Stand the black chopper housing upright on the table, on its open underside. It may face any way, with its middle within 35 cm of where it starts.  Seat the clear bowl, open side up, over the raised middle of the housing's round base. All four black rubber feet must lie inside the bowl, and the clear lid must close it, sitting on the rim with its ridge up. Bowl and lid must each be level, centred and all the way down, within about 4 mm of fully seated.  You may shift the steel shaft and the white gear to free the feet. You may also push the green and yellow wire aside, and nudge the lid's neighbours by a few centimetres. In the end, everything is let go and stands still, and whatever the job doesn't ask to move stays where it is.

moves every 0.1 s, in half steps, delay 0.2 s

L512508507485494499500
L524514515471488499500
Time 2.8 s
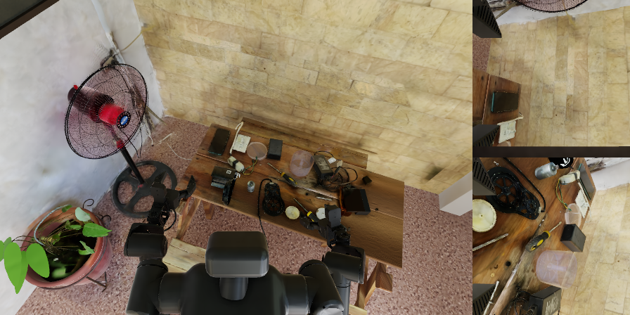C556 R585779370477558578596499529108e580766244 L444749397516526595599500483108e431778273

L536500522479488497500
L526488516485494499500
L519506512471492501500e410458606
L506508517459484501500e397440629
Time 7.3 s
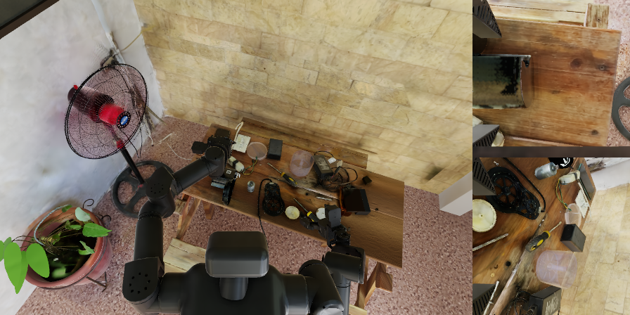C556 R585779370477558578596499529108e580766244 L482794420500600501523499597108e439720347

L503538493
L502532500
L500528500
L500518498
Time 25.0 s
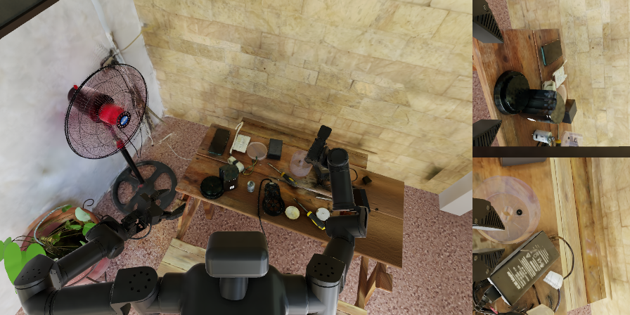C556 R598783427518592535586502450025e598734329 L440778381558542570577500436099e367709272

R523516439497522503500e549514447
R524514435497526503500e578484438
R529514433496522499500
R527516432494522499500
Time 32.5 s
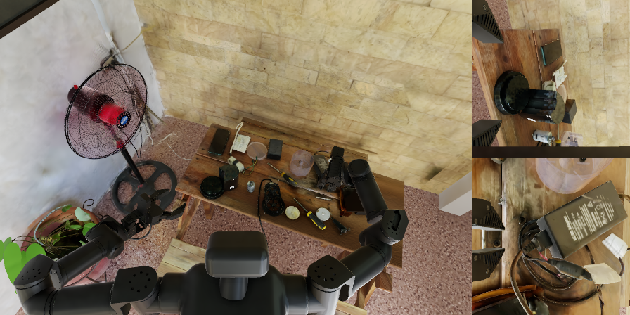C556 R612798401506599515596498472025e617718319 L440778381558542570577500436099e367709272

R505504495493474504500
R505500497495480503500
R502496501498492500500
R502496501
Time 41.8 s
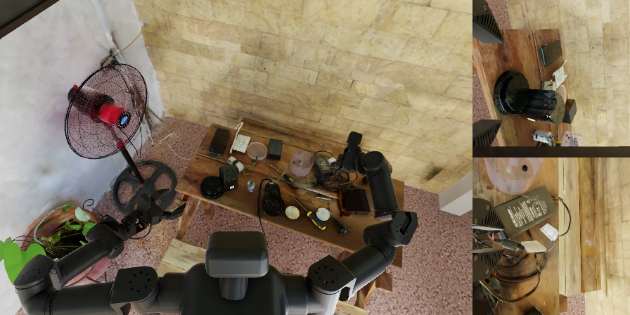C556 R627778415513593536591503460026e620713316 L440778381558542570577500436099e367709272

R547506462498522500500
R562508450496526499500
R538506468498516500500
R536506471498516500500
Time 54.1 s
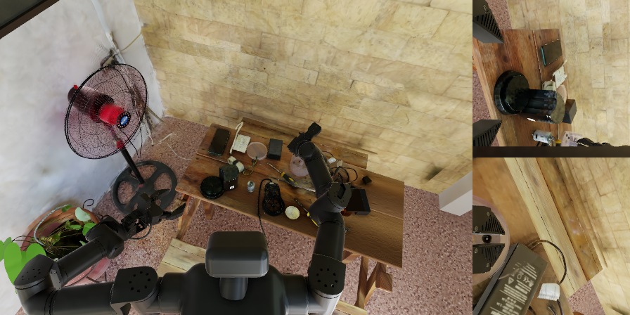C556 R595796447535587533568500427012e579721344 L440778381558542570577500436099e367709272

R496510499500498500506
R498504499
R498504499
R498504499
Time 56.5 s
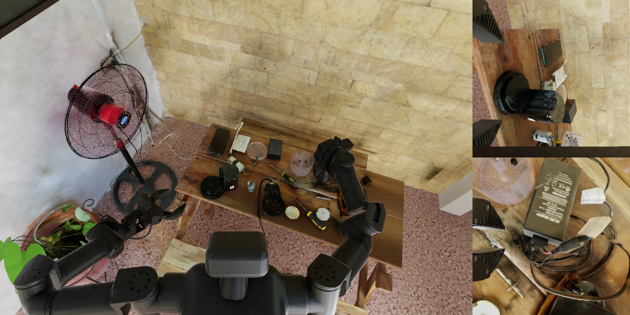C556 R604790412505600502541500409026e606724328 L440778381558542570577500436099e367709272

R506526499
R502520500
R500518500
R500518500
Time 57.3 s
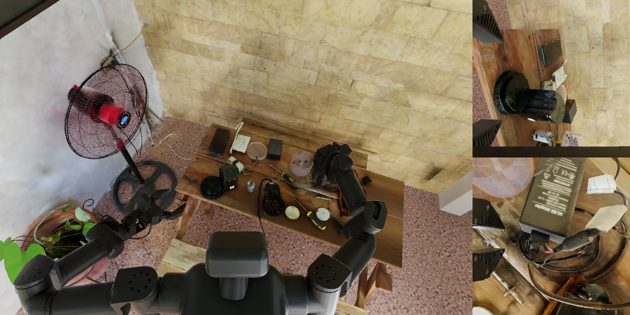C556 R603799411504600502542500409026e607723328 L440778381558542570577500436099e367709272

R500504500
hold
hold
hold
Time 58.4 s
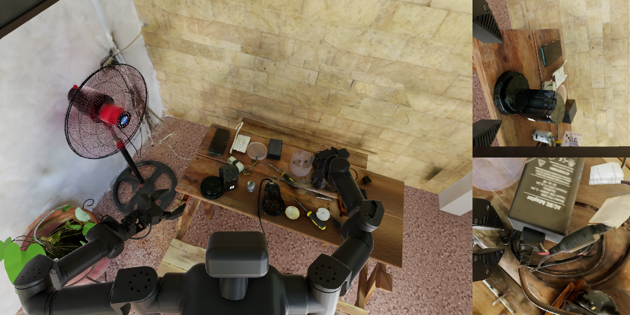C556 R604808412504600503541501409026e605725329 L440778381558542570577500436099e367709272

R500512500
R500508498
R500506498498500500474
R500506498498500500474e497494505
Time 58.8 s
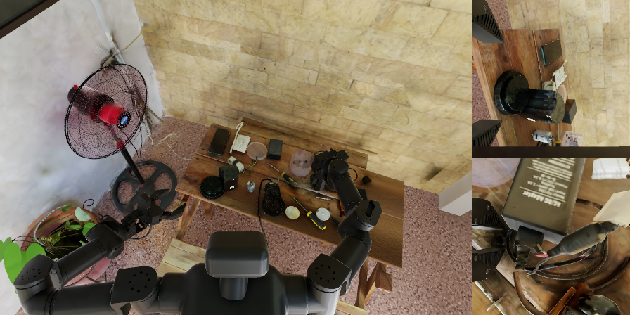C556 R604810412504600503541501409026e604725329 L440778381558542570577500436099e367709272

R500500500500500500482
R500500500500500500489
R498502499500500500489
R500502500500500500489
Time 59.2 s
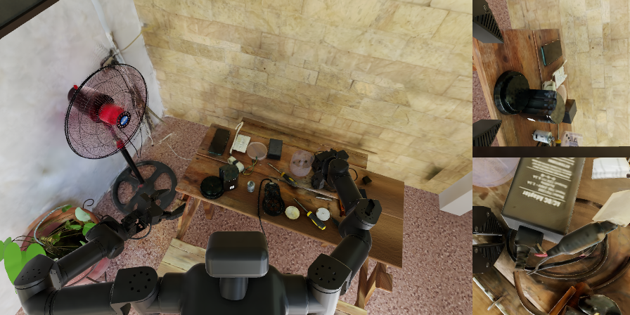C556 R604810412504600503541501409012e604725330 L440778381558542570577500436099e367709272

R500502500
hold
R500484500
R500468500
R500444502502498500490
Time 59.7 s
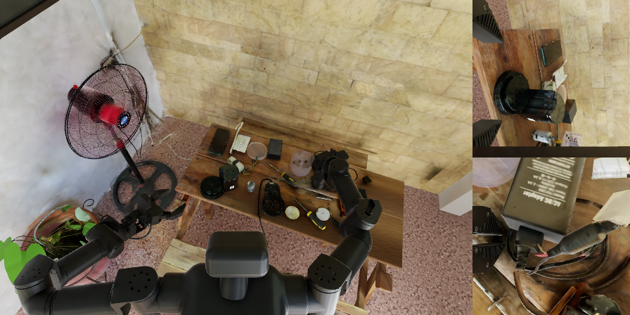C556 R604810412504600502541500409011e605724329 L440778381558542570577500436099e367709272

R499430504504496499490
R497424513507492494490
R494426520508490492490
R486434538510484489490
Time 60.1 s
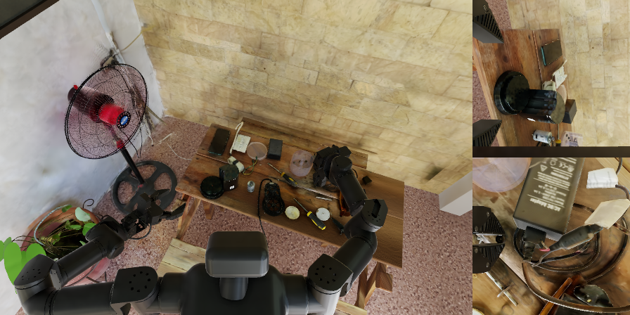C556 R605798412506600504544500410011e607721328 L440778381558542570577500436099e367709272

R484444553513480487490
R474456562514476482490
R473464566516476482490e472474529
R479478542510484489490e482478521
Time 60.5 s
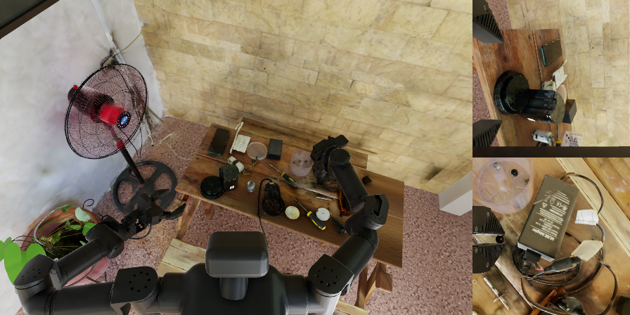C556 R602788421515598513555503417011e606717330 L440778381558542570577500436099e367709272

R487480542509484487490
R485480557512480483490
R481484542508484490490
R484486537508486492490
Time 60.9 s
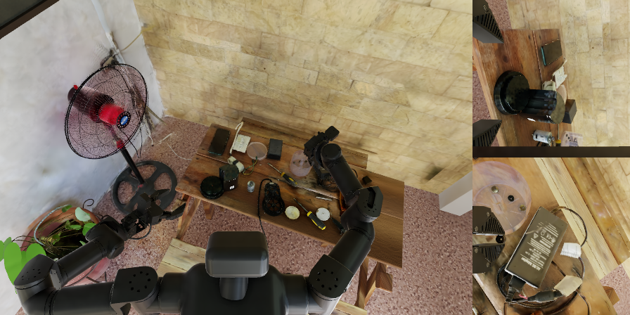C556 R598784431523594524567503426011e602714335 L440778381558542570577500436099e367709272

R491488539509486487490
R481488540507486488490
R487490530506490492490
R493496522505494495490
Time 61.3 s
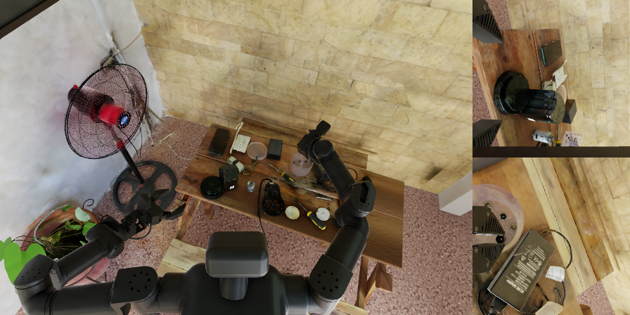C556 R595783438527591531574502433011e597713338 L440778381558542570577500436099e367709272

R496504517503494495490
R493506514503494495490
R495504514503496497490
R495504512503496497490
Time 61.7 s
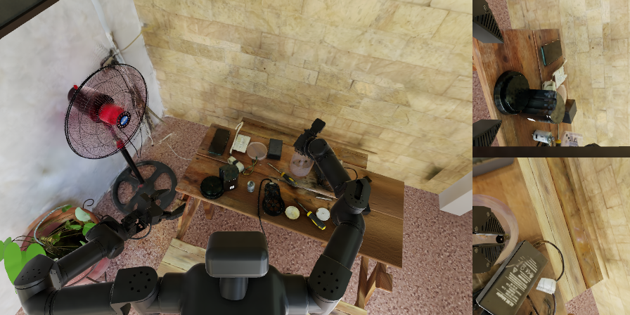C556 R594783442528589535577501436011e594713340 L440778381558542570577500436099e367709272

R496504511503496497490
R495504512501496498490
R496504509501496498490
R497500505
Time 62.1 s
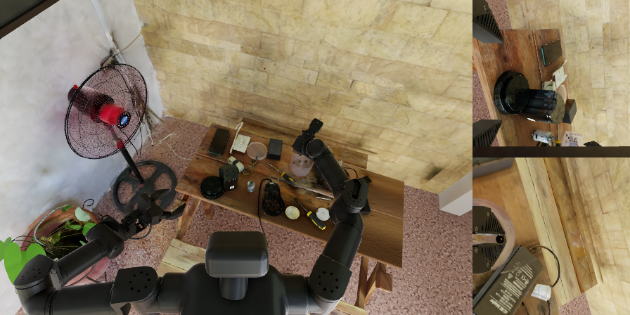C556 R593785444529588538579501438011e593713340 L440778381558542570577500436099e367709272

hold
hold
hold
hold
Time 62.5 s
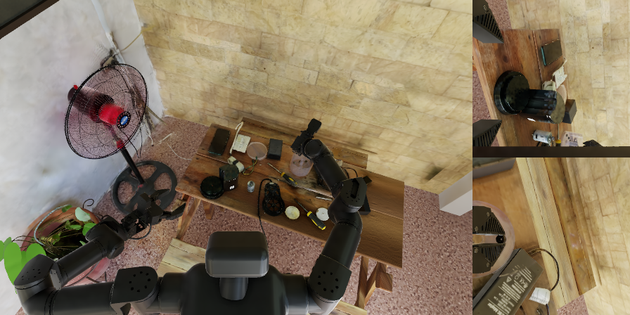C556 R592785445529588539580500440011e591714341 L440778381558542570577500436099e367709272

R507526511
R515554521500502498490
R513548509
R504540499
R500542500
R500542498
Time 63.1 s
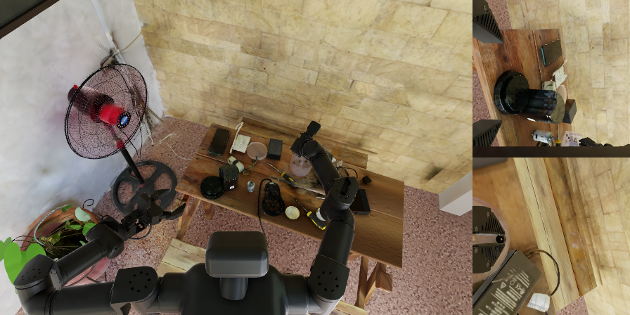C556 R594793448530587539579500439011e585716343 L440778381558542570577500436099e367709272

R501530498
R501514498500500500514
R500506498500500500507
hold
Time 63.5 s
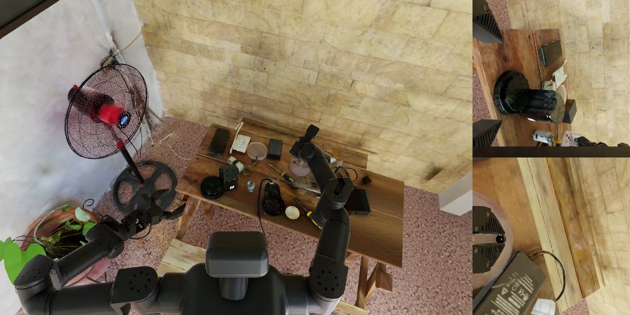C556 R594799448530587538579500439012e582717344 L440778381558542570577500436099e367709272

hold
hold
hold
R500468500
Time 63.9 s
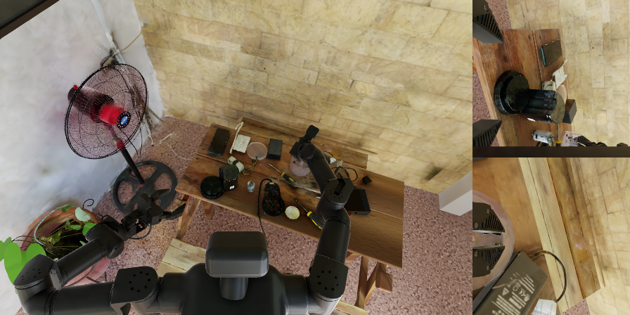C556 R594799448530587539579500439018e583717344 L440778381558542570577500436099e367709272

R500436500
R497412505502494501512
R495410503500488502512
R488440495500476502509
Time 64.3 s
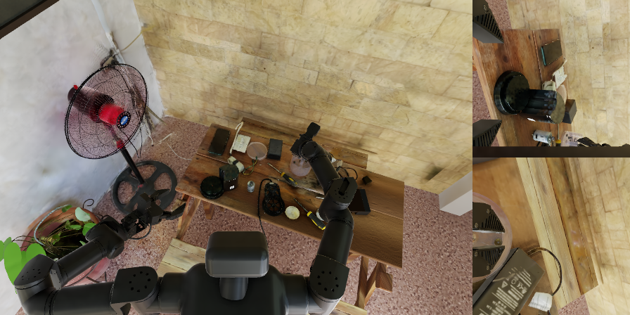C556 R594790447530587538580499440020e587715342 L440778381558542570577500436099e367709272

R481468488500466502500e544494479
R479494480498462500500e540504478
R473502480497462503500
R474502477496462501500
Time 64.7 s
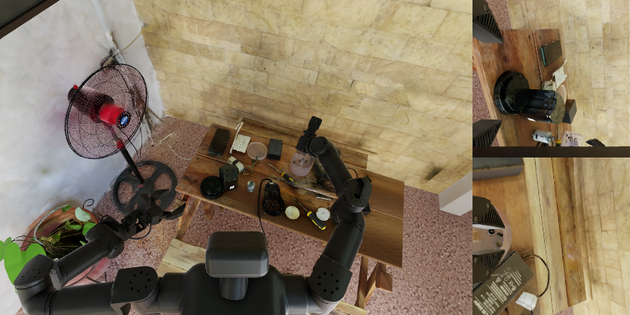C556 R591782445520588543591499458029e595711339 L440778381558542570577500436099e367709272

R478500478498464500500
R478502478498462500500
R480504476498462499500
R480502476498464499500
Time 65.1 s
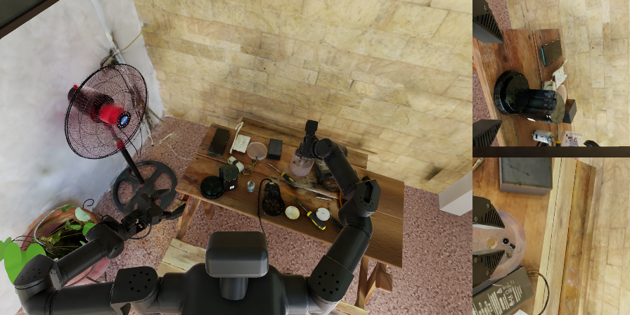C556 R586783441507589545599500485029e601709336 L440778381558542570577500436099e367709272

R478502476496462501500
R478502478498466500500
R483500481498472499500
R486504483498476499500
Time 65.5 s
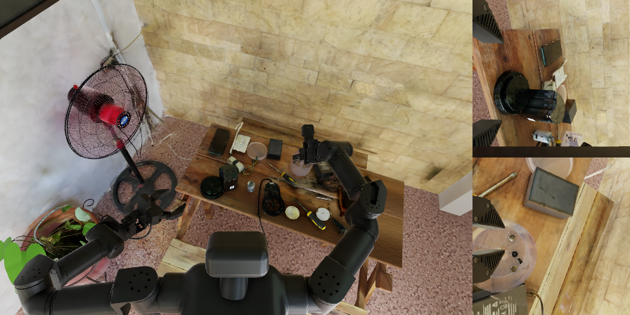C556 R581784436495590544599500511029e604707334 L440778381558542570577500436099e367709272

R494500491500488500500e503504497
R494500493500490500500
R489502490498486500500
R489502488498484500500
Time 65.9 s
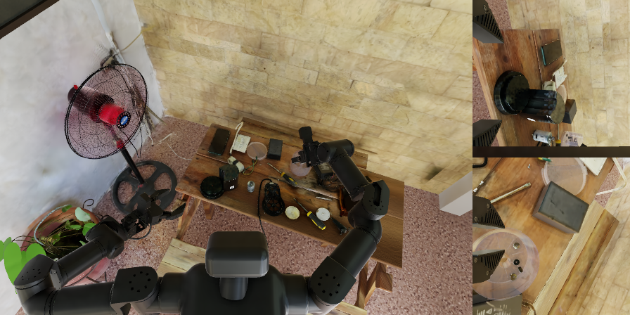C556 R580785434490590543597499523029e606706333 L440778381558542570577500436099e367709272

R491500490498486500500
R491500490498486500500
R494500493500492498500
hold
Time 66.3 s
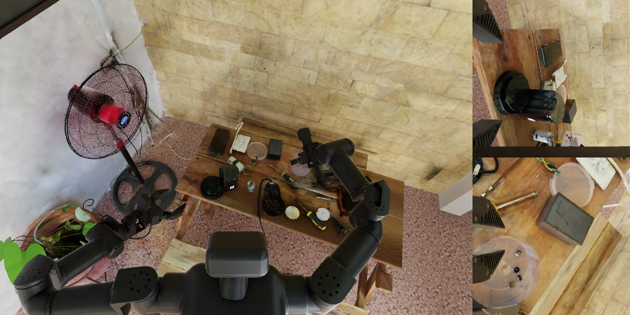C556 R577785432485590540594501534029e607706332 L440778381558542570577500436099e367709272

hold
hold
hold
hold
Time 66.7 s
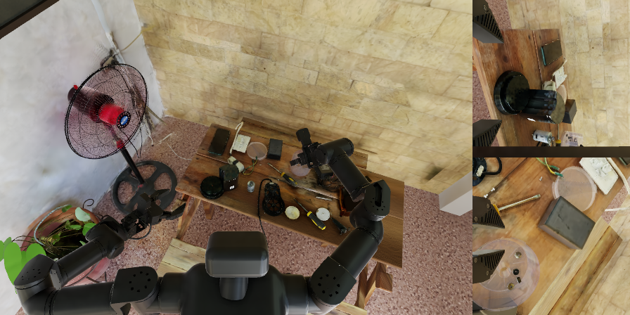C556 R577785432486591540594500534029e606707333 L440778381558542570577500436099e367709272

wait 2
R496522511
R492546520500500502500
R490554519
R495548514
R495532512
R496522507
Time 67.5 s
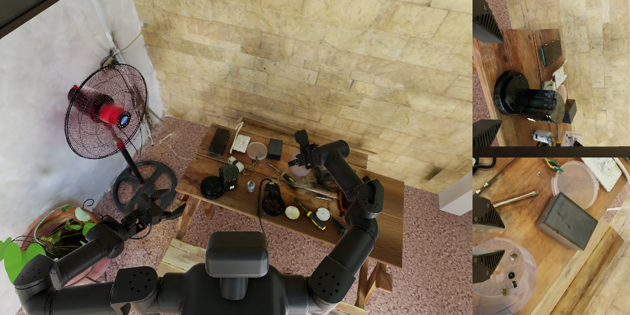C556 R576794436485590540594500534029e603709335 L440778381558542570577500436099e367709272

R499512502498500500471
R498506500498500500471
R500502500500500500480
R498502500500498500495
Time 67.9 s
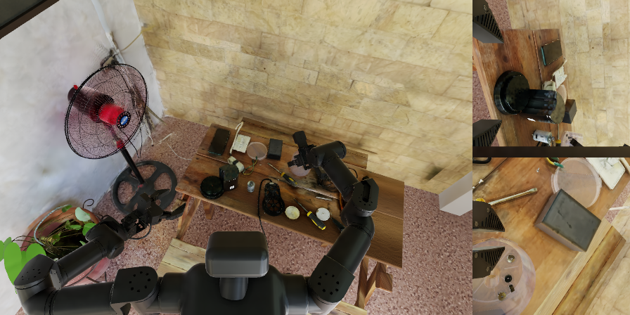C556 R575796437485591540594500534006e601710336 L440778381558542570577500436099e367709272

R498502500500498500494
R500502500500500500494
R498462500
R496424499500498500494
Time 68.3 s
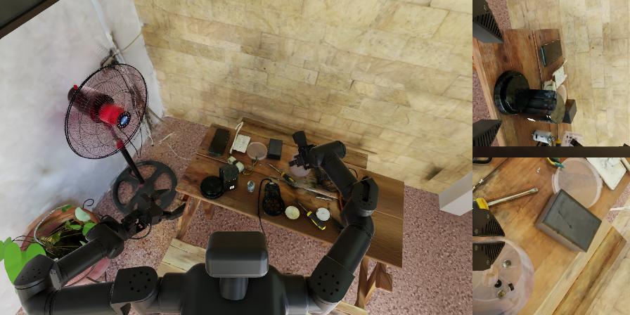C556 R575796437485591540594500535007e601709336 L440778381558542570577500436099e367709272

R465408498502492501494
R438416490504490501494
R426444481502490500494e498500500
R430460482502490500494e495508503
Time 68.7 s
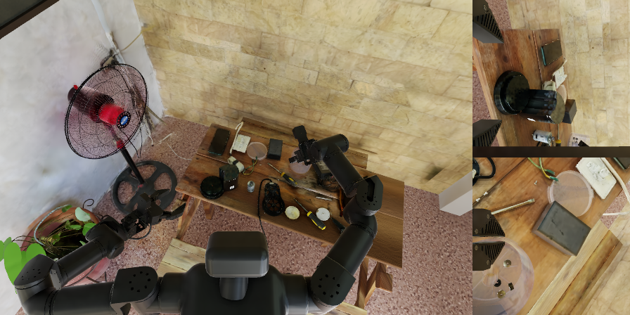C556 R569783434484591538592500538007e602705336 L440778381558542570577500436099e367709272

R425472479501490504494
R451482485500492502494
R454482488500492500494
R442480483500492500494
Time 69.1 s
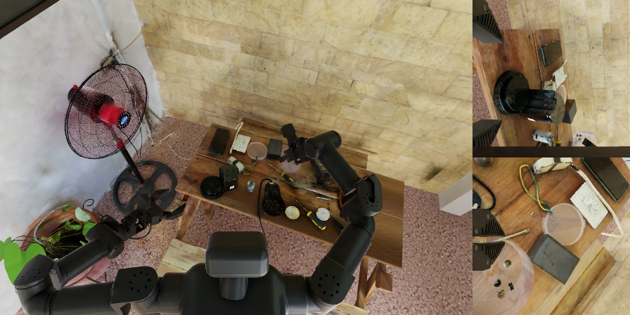C556 R557777430481591538590501544007e600705337 L440778381558542570577500436099e367709272

R426474481502490501494
R452480487502494501494
R451484485500492500494
R442482481500492500494
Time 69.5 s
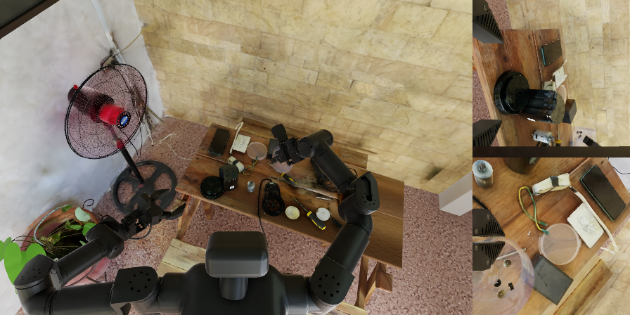C556 R546773427479591537588501548007e598705338 L440778381558542570577500436099e367709272

R425476479502490501494
R452480489502492500494
R452482487500492500494
R442478483500492500494
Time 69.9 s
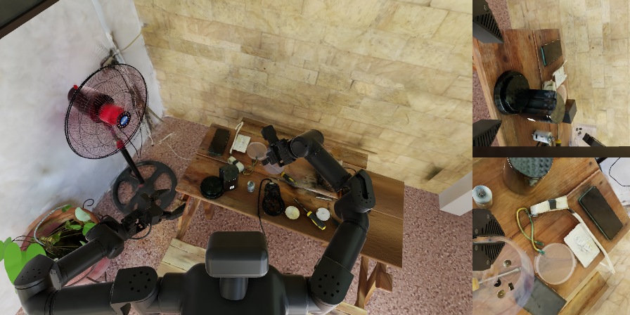C556 R535771423478591535585500553007e595705340 L440778381558542570577500436099e367709272

R429476480502490501494
R452482487502494501494
R452482487502494501494
R441478485502492500494
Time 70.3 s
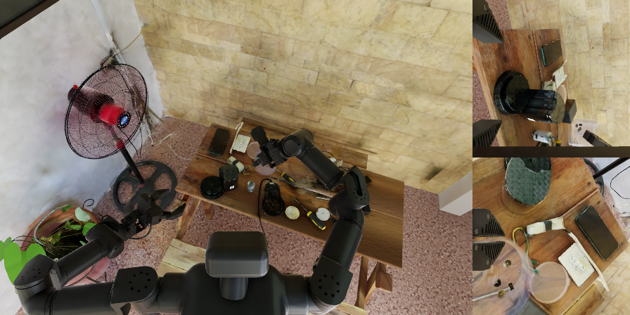C556 R524768418476591534582500557007e590704343 L440778381558542570577500436099e367709272

R425474479500490500494
R452482487500494500494
R456484488502494500494
R445482484502492500494
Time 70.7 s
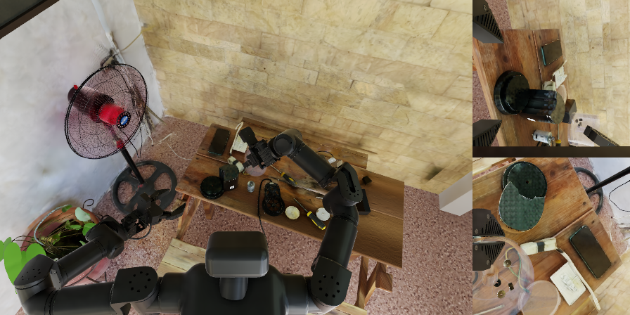C556 R512765415474591533579501561007e585703345 L440778381558542570577500436099e367709272

R429476478500490502494
R454482488502494501494
R455484490502494500494
R443482485502492500494e465478508
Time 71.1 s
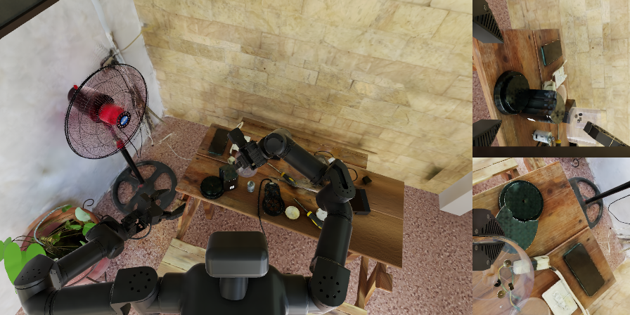C556 R502762411472591532576501565007e579701347 L440778381558542570577500436099e367709272

R429476478500490500494e457474510
R456482488
R454484488502494500494
R445482484502492500494
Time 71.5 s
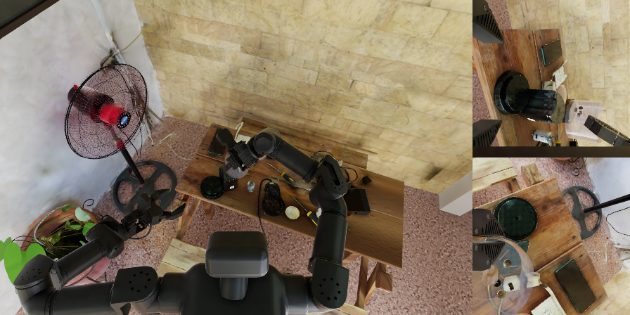C556 R490759408471591530573500569007e571698349 L440778381558542570577500436099e367709272

R429478478500490502494
R454482488
R454492486502494500494
R442498483502494500494
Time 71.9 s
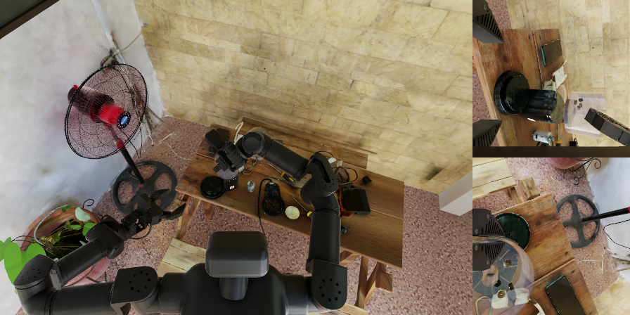C556 R480756404469591529569501572007e565697349 L440778381558542570577500436099e367709272

R427500476500490500494
R454500488
R467522491502496500494
R467546491502496500494e482512500
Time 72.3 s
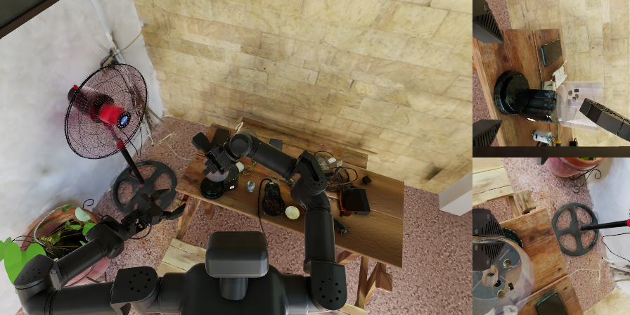C556 R468756400468591527565501576007e557696350 L440778381558542570577500436099e367709272

R460556481498494500494e477516499
R479560489
R491566496
R497568495
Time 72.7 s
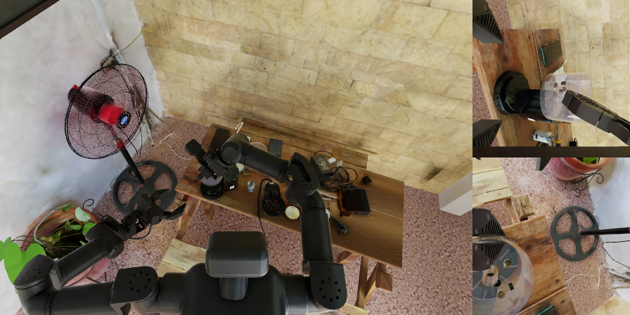C556 R463766399467590527564500577006e554699349 L440778381558542570577500436099e367709272

R499542496
R500532498
R498530500
R500534498
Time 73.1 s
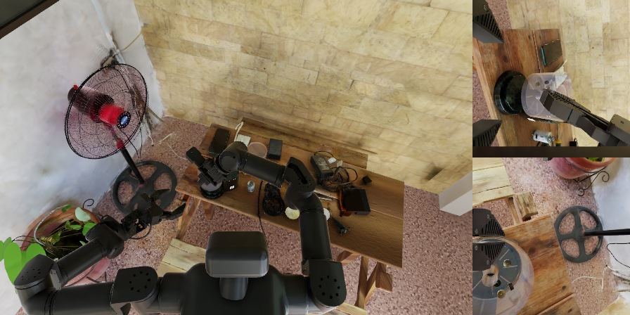C556 R462776399467590527564500577006e553705349 L440778381558542570577500436099e367709272

R500528498
R500522498
R500516498
R500514500
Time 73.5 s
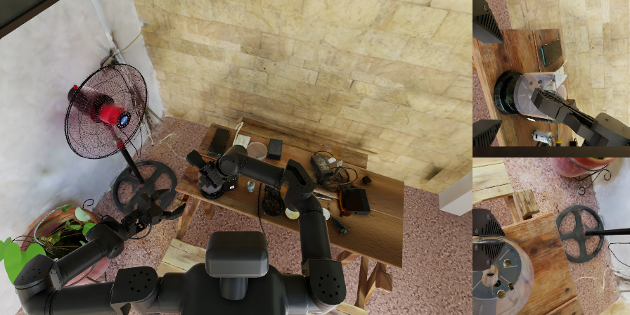C556 R463782398467591527564500577006e553707349 L440778381558542570577500436099e367709272

R498512500
R498514500
R498514500
R500508500
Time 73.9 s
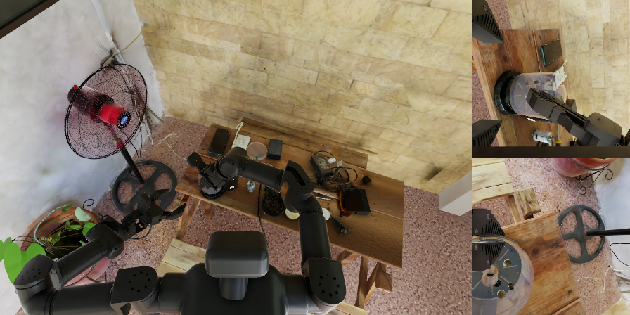C556 R463784398467591527564500577006e553709349 L440778381558542570577500436099e367709272

hold
hold
hold
hold
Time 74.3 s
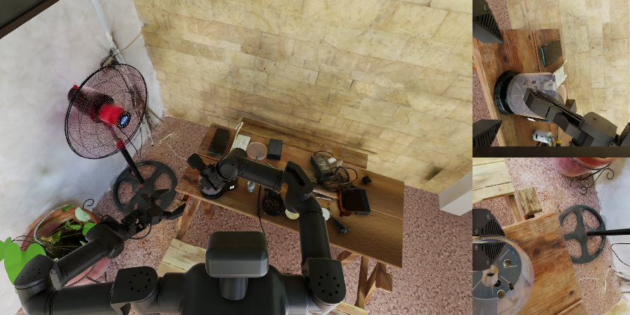C556 R463786398467591527564500577006e553710349 L440778381558542570577500436099e367709272

R501502506
R505504511
R505508511
R503512505
R500514502
R500516500
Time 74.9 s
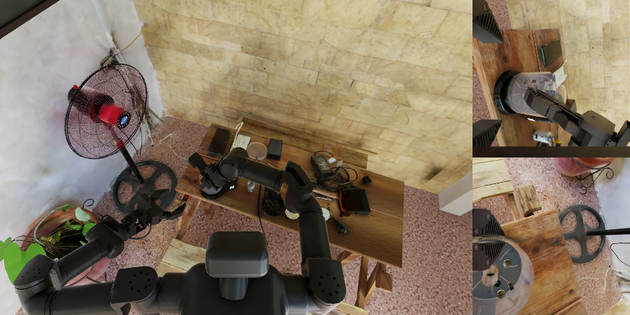C556 R463787400467590527564500577006e553710349 L440778381558542570577500436099e367709272

R500514500
R500512500
R500510500
R500506500
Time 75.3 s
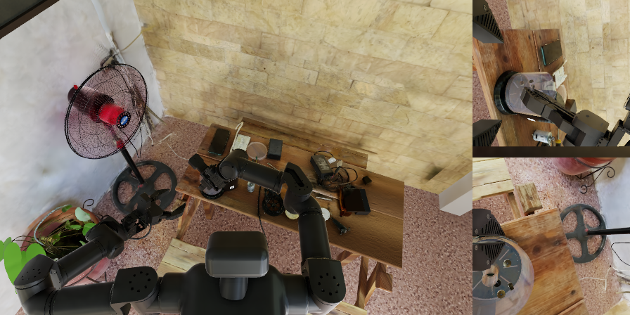C556 R463790400467591527564500577006e553711349 L440778381558542570577500436099e367709272

R500504500500500500518
R500502500500500500518
R500502500500500500515
R500502500500500500506
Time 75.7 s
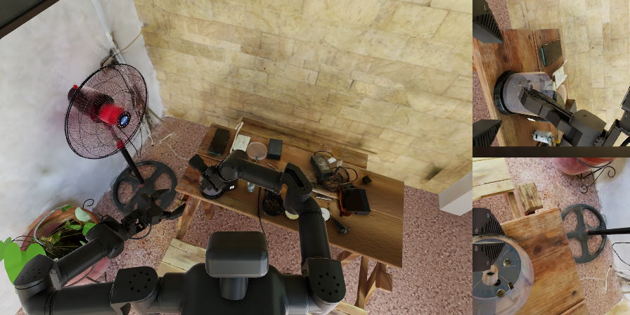C556 R463790400467590527564500577018e553712349 L440778381558542570577500436099e367709272

hold
hold
hold
hold
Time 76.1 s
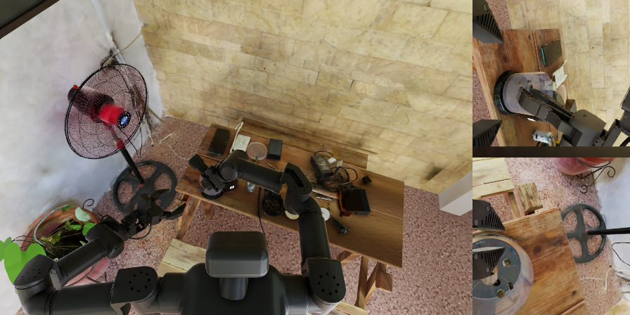C556 R463790400467590527564500577023e555711349 L440778381558542570577500436099e367709272

R510470491
R521440483
R529410493504504501536
R533398502507508504536
R543432525512514505527
R553468543514518507510
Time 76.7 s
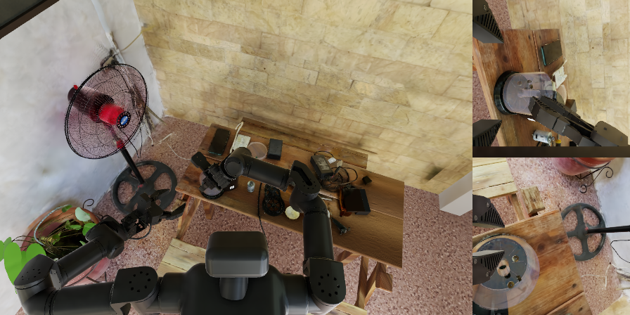C556 R469776397467590529566500575049e561708349 L440778381558542570577500436099e367709272

R558490544512518505500
R537496526507510503500
R536498529507512504500
R545502541510516506500
